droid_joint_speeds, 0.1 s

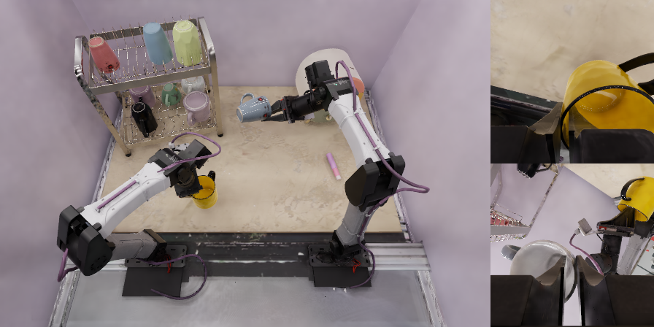R joints 16 105 109 -67 -44 90, 355 -54 302, 13 76 -64, -85 -24 -46, 11. L joints -38 71 59 -67 -16 -54, 179 188 131, 30 11 -95, 30 -95 -1, 7. Camera -169 15 954, 49 -1 -87, 0 -100 1

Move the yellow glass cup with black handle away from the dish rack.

[0.00, 0.00, 0.00, 0.00, 0.00, 0.00, 1.00, -0.62, 0.55, 0.32, 0.15, -0.06, -0.29, 1.00]
